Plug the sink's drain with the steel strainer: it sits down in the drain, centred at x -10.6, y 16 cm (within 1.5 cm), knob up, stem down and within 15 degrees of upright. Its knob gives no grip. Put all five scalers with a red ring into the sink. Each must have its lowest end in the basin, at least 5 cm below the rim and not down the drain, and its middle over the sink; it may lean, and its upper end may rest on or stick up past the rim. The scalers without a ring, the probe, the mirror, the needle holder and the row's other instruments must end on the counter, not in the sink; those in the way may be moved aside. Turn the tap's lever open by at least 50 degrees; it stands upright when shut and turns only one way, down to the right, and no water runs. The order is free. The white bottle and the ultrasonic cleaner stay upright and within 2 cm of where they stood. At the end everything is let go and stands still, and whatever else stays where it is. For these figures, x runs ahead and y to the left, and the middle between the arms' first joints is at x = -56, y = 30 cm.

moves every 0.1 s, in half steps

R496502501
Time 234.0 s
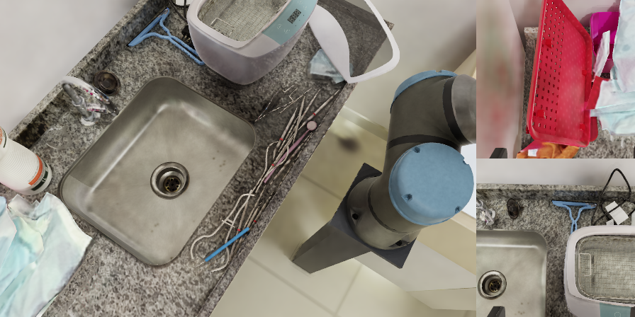C569 R505587360460587527554499584088 L406588208458587527554500584087

R481508505496506501500
R457518510494514502500
R433528514490524503500
R412538517488530504500
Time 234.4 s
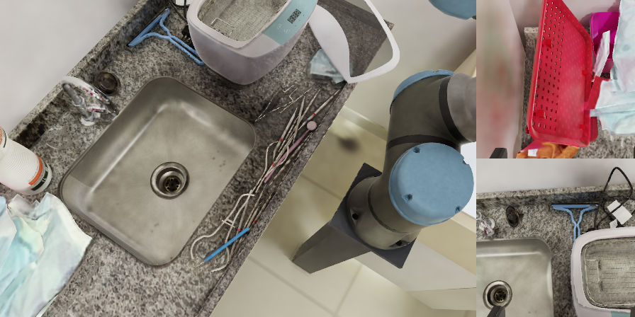C569 R497591362461588527562503579088 L406588208458587527554500584087

R398554518484536505500
R386566520484540505500
R376580520481544505500
R371594519481548505500
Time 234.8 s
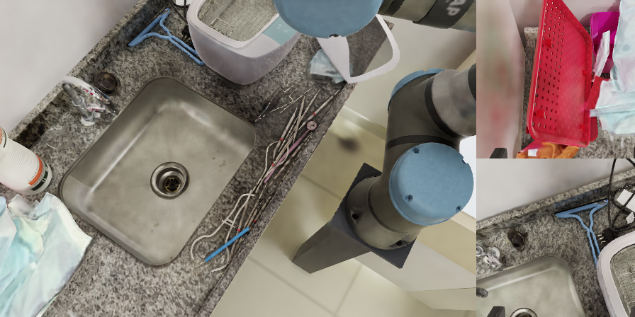C569 R476604366466590527580513559088 L406588208458587527554500584087

R371606516479550506500
R373618512482552506500
R379628510482552506500
R388636506482552506500
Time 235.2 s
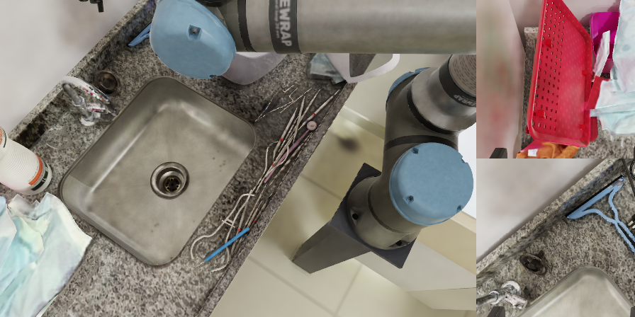C569 R453626368471592526593522528088 L406588208458587527554500584087

R401638503482550506500
R412636500485548507500
R423632499486546505500
R436624496488542504500
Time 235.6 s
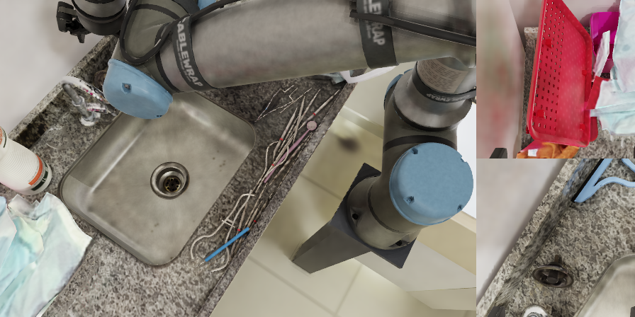C569 R438650368475594525596526497088 L406588208458587527554500584087

R451610495490536503500
R462592494494528502500
R474568495497520502500
R483542498497512502500
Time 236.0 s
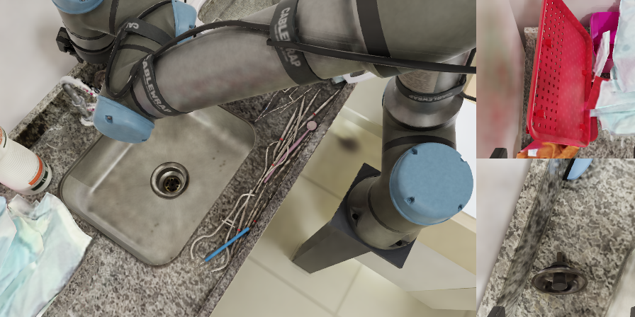C569 R432666367478594525594527479088 L406588208458587527554500584087

R492518499498506501500
R497506500
hold
hold
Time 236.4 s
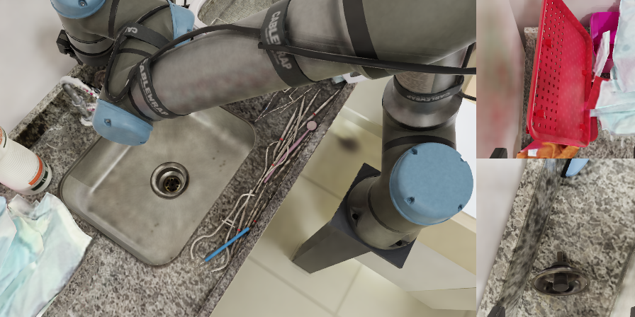C569 R431668367478594525593527478088 L406588208458587527554500584087

hold
R496510501500498500485
R494520502502496499485
R491528505502496499486
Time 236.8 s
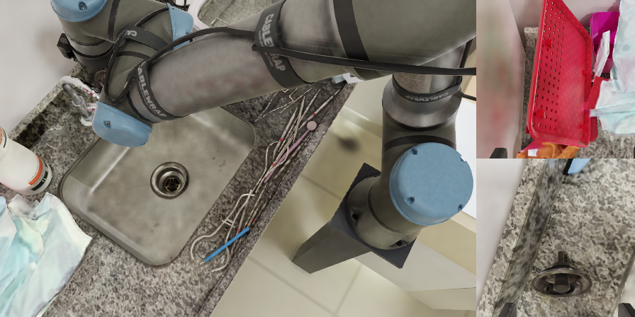C569 R430670367478594525594527479073 L406588208458587527554500584087

R494528505
R492528506
R492528506
R495520504
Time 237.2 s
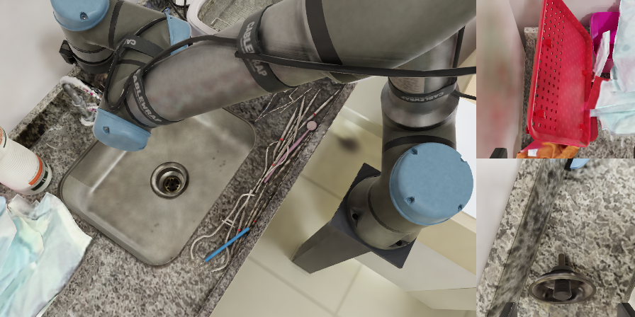C569 R429675368479594526594527480073 L406588208458587527554500584087

R495516504
R495516504
R494518505
R495516504
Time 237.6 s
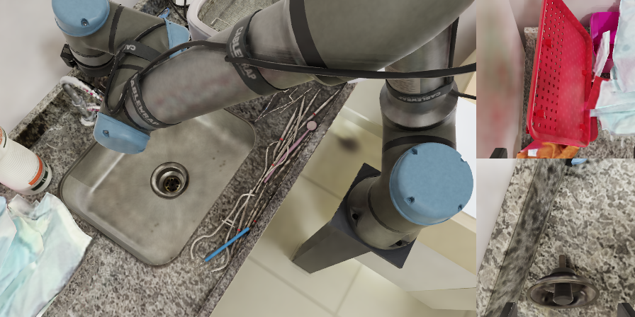C569 R428678368479594526594527480073 L406588208458587527554500584087

R496516505
R496516505
R498514504
R497510502
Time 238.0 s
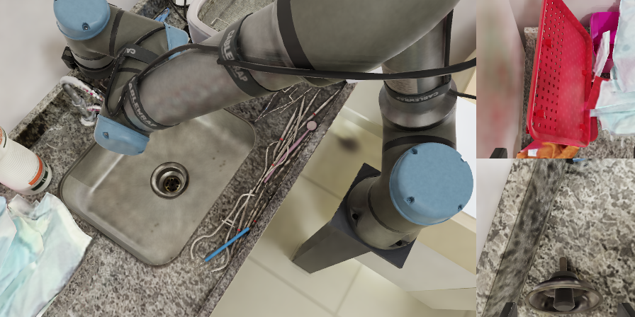C569 R427680369479594526594527480073 L406588208458587527554500584087

R497510502
R498512504
R498512504
R498510504
